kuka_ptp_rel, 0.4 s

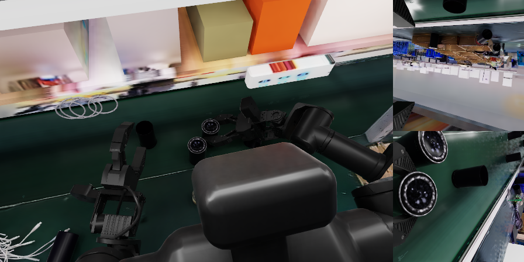R joints -17 -52 36 -114 -39 28 27, 463 -64 63, 36 77 -53, 90 -43 -2, 63. L joints 39 40 -11 -157 110 -25 15, 389 160 259, 93 -36 -7, 10 8 99, 108. Camera -16 87 863, 52 -11 -85, -21 -98 0

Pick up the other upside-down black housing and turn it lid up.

R: PTP_REL {A1 2.08, A2 -6.43, A3 -4.34, A4 -5.47, A5 -5.56, A6 0.97, A7 -0.31}
R: GRIP(107.7)
L: GRIP(107.6)
